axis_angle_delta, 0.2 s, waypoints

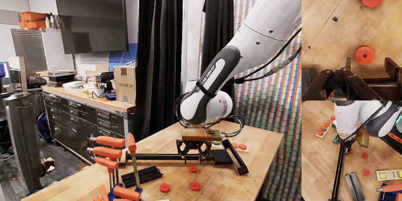R 489 -118 39, -1 2 -100, 77 64 0, 52. Camera 153 463 475, 68 -69 -25, -72 -70 -2

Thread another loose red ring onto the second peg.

position: -0.2 0.2 -0.3; rotation: -0.66 -0.36 -0.66 1.4; gripper: 5.1
